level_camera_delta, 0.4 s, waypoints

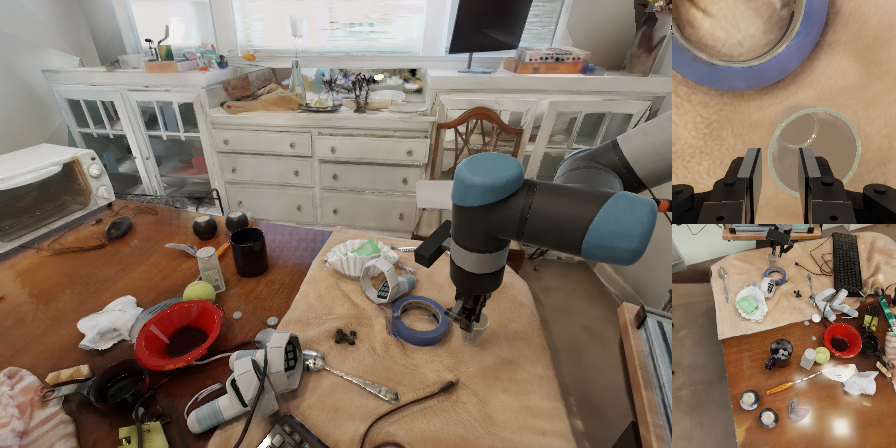R 228 433 398, 18 98 13, 71 -22 67, 20. Camera 511, -1 52 86, 100 1 0

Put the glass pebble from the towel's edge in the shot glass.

R492459495500500500508
